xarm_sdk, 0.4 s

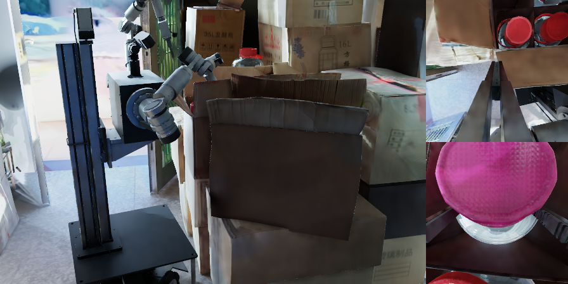R 482 58 813, 52 -5 -85, -8 -100 1, 92. L 266 357 1094, 26 -7 -96, -27 -96 0, 0. Camera -349 -1654 1395, 36 87 -34, 92 -38 0
right.set_servo_cartesian([482.3, 58.5, 813.2, 179.6, -31.7, -4.5])
right.set_gripper_position(850)
left.set_servo_cartesian([265.6, 357.1, 1094.3, -179.7, -15.4, -15.5])
left.set_gripper_position(0)

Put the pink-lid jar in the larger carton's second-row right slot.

right.set_servo_cartesian([477.3, 57.7, 819.1, 179.0, -31.8, -4.1])
left.set_servo_cartesian([266.8, 355.0, 1093.3, -179.7, -15.5, -15.6])
